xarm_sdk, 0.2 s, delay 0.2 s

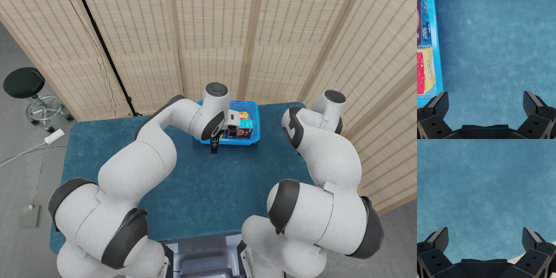R 399 -458 245, 0 0 -100, 91 -42 0, 85. L 408 -70 302, 1 0 -100, -99 11 -1, 85. Camera -94 -15 1181, 51 -3 -86, -7 -100 0
right.set_servo_cartesian([399.2, -458.0, 245.2, 179.9, 0.2, 65.2])
right.set_gripper_position(847)
left.set_servo_cartesian([408.1, -69.5, 301.6, -179.5, 0.3, -96.4])
left.set_gripper_position(849)

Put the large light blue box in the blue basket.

right.set_gripper_position(850)
left.set_servo_cartesian([410.3, -71.3, 301.1, -179.7, 0.3, -96.3])
left.set_gripper_position(850)
